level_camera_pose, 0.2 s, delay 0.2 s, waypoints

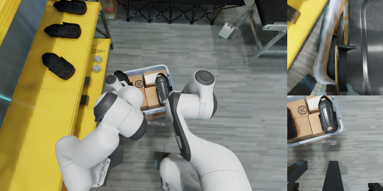R 220 777 238, 2 100 -2, 100 -2 -6, 78. L -196 1118 394, -1 100 -1, 90 1 44, 2. Camera 1120, 0 94 33, 100 0 0
R555694309502600498600498494078 L451779349499600499590501544002

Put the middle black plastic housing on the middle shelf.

L431764340500600500584500554000
